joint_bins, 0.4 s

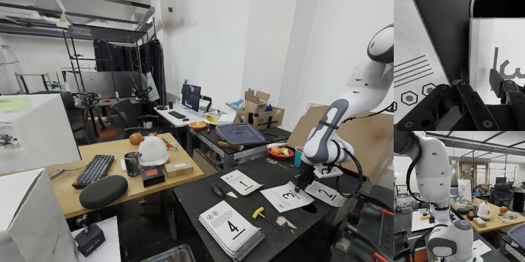R joints -44 55 7 -124 -7 178 -11, 406 -254 28, 5 9 -99, 40 91 11, 35. Camera 241 588 615, 72 -60 -36, -64 -77 0

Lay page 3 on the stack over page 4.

128 130 128 129 128 129 128 103
